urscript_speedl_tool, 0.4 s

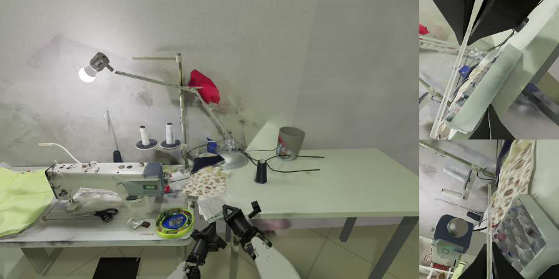R 62 620 618, -45 5 89, 38 91 14, 5. L 13 688 601, 42 -18 89, 64 75 -15, 0. Base. Head 0 27. Camera 742, 0 45 89, 100 0 0

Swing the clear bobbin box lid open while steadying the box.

speedl(in_tool([0.005, -0.019, 0.000, 0.00, 0.01, 0.00]), a=5) # right
rq_move(180) # right
speedl(in_tool([-0.004, -0.002, 0.003, 0.00, 0.00, 0.00]), a=5) # left
rq_move(255) # left
set_base([0.000, 0.000, 0.000])
set_head([0.00, 0.00])
